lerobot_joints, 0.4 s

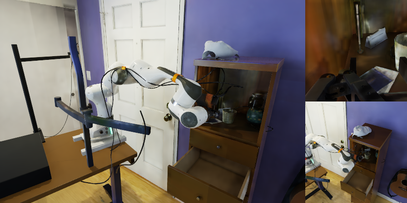R joints -78 48 -5 -68 78 84 67, 649 374 -287, -33 92 -19, 94 32 -6, 59. Camera 1202 -466 77, -75 58 -31, 61 79 0
{"j1.pos": -77.8, "j2.pos": 48.4, "j3.pos": -5.0, "j4.pos": -67.6, "j5.pos": 78.3, "j6.pos": 83.5, "j7.pos": 66.6, "grip.pos": 67}

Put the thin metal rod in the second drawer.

{"j1.pos": -77.0, "j2.pos": 55.8, "j3.pos": -3.2, "j4.pos": -55.4, "j5.pos": 77.3, "j6.pos": 78.8, "j7.pos": 74.7, "grip.pos": 66}
